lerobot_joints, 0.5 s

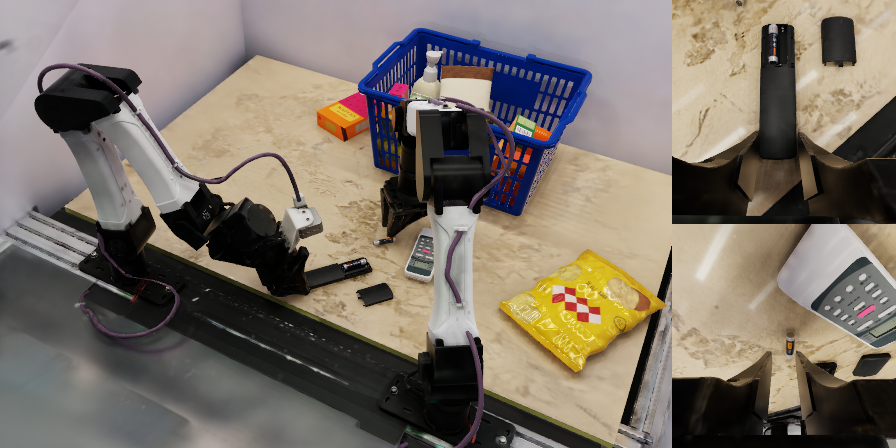R joints 33 122 94 -62 0 79, 321 -61 34, 0 0 -100, -72 -69 0, 27. L joints -78 81 20 19 -32 -24, 133 28 19, 63 -52 -57, -64 -77 -1, 38. Camera -598 -443 950, 65 35 -68, 48 -88 0
{"right_j1.pos": 32.6, "right_j2.pos": 122.0, "right_j3.pos": 94.4, "right_j4.pos": -61.6, "right_j5.pos": 0.4, "right_j6.pos": 78.5, "right_grip.pos": 31, "left_j1.pos": -78.3, "left_j2.pos": 80.9, "left_j3.pos": 20.0, "left_j4.pos": 19.5, "left_j5.pos": -31.6, "left_j6.pos": -23.6, "left_grip.pos": 43}

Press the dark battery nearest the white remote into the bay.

{"right_j1.pos": 32.6, "right_j2.pos": 122.8, "right_j3.pos": 91.4, "right_j4.pos": -59.0, "right_j5.pos": 0.4, "right_j6.pos": 78.6, "right_grip.pos": 31, "left_j1.pos": -78.3, "left_j2.pos": 80.9, "left_j3.pos": 20.0, "left_j4.pos": 19.5, "left_j5.pos": -31.6, "left_j6.pos": -23.6, "left_grip.pos": 0}
